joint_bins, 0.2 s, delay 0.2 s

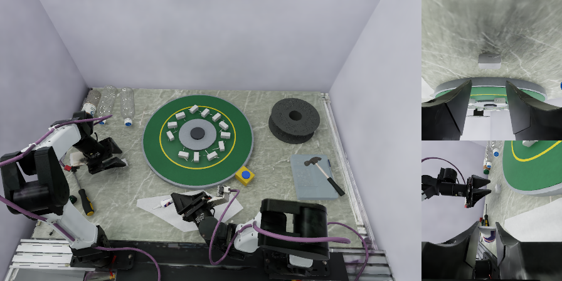R joints 80 102 25 69 48 75, 169 71 115, 84 53 -9, 12 -35 -93, 26. L joints 13 101 67 -54 10 -103, 330 318 58, 8 -16 -98, 90 44 0, 56. Camera -104 -44 867, 54 2 -84, 3 -100 0

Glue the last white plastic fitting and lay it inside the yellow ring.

128 128 128 128 128 128 59 129 130 130 129 130 156 185
